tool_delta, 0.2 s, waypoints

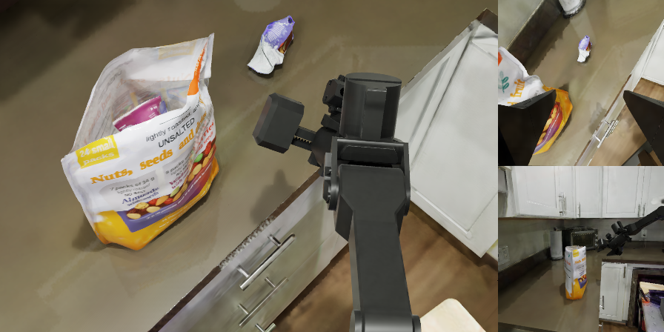R 84 791 460, -21 67 72, 90 42 -13, 86. Camera 988, 0 89 45, 100 0 0

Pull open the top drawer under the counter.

R453544529500496517499
